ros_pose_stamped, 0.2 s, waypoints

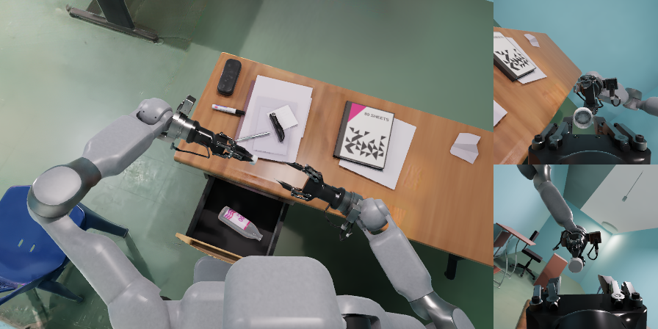R 405 -90 214, 39 91 13, 71 -39 58, 57. L 443 5 228, -31 -91 -26, -71 5 70, 29. Camera 73 16 1233, 33 0 -95, 2 -100 1
right_pose: {position: {x: 0.4054, y: -0.0901, z: 0.2143}, orientation: {x: -0.414, y: -0.516, z: -0.723, w: 0.198}}
right_gripper: {position: 0.0566}
left_pose: {position: {x: 0.4426, y: 0.0046, z: 0.2277}, orientation: {x: 0.678, y: -0.411, z: 0.129, w: 0.595}}
left_gripper: {position: 0.0285}

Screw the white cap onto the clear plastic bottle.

right_pose: {position: {x: 0.4195, y: -0.0562, z: 0.2196}, orientation: {x: -0.356, y: -0.518, z: -0.753, w: 0.195}}
right_gripper: {position: 0.0534}
left_pose: {position: {x: 0.4417, y: 0.0040, z: 0.2325}, orientation: {x: 0.672, y: -0.392, z: 0.123, w: 0.616}}
left_gripper: {position: 0.0000}
